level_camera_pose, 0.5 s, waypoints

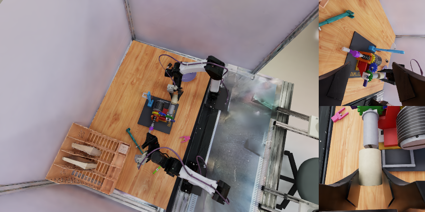R 113 1258 451, -16 49 -86, -93 21 29, 42. L -63 1127 142, -66 47 59, -8 -82 56, 84. Camera 1349, 0 95 30, 100 0 0
R528814363484549414407521529042 L484782285434547559492418556084

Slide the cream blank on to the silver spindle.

R527816361484547413407523530000 L484782285435547559492418557084
